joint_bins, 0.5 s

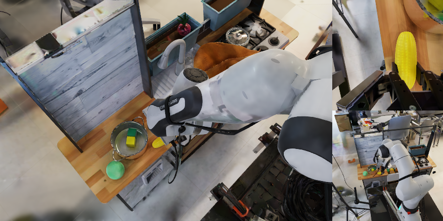R joints 13 61 -4 -98 49 156 64, 610 123 18, 4 27 -96, 99 -13 0, 32. Camera 345 360 944, 34 -30 -89, -67 -74 0

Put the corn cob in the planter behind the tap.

136 98 120 104 125 120 134 0
